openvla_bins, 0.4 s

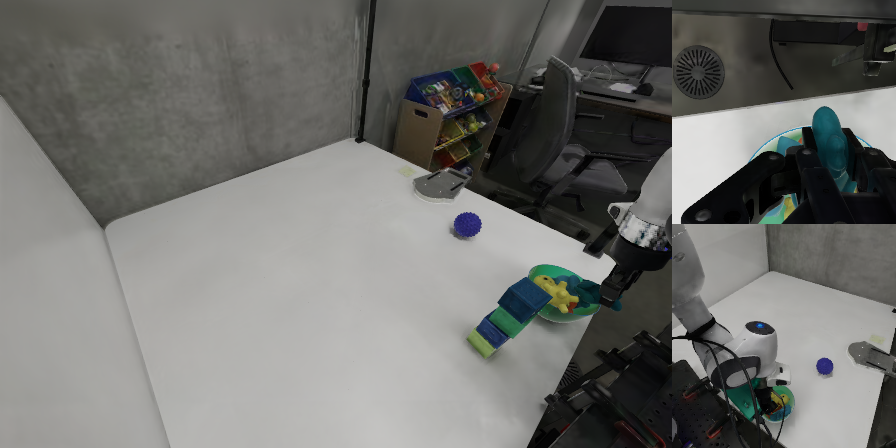R 595 162 588, 13 82 55, -86 37 -35, 24. Camera 636, 1 -75 -66

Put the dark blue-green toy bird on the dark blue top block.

108 79 99 77 159 134 0
